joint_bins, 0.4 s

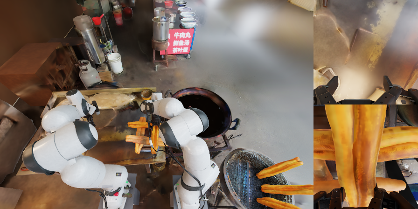R joints 40 22 -16 -119 19 112 13, 400 -8 129, -46 1 -89, -2 -100 0, 52. L joints 1 -6 31 -138 5 133 86, 407 505 232, -1 0 -100, -85 -53 0, 90. Camera -120 -38 1156, 62 2 -78, 4 -100 0

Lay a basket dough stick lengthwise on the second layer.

129 128 127 128 128 128 128 150 128 128 128 128 128 128 128 255
